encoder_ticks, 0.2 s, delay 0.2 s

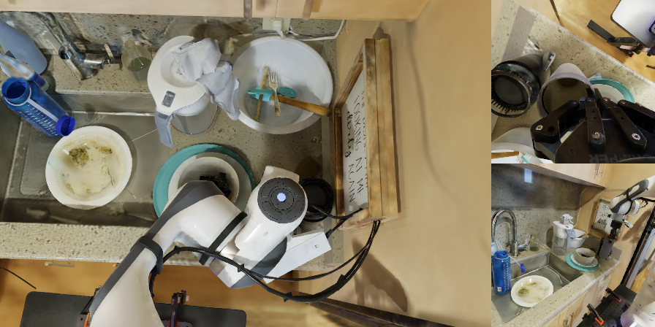R joints 0 -7 -40 -130 -3 124 -70, 379 -322 369, 0 3 -100, -51 86 3, 7. Camera 269 -287 1276, 27 1 -96, 6 -100 1
2043,1970,1594,565,2018,3458,1253,7

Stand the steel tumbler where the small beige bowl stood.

2043,1965,1597,575,2003,3443,1268,0
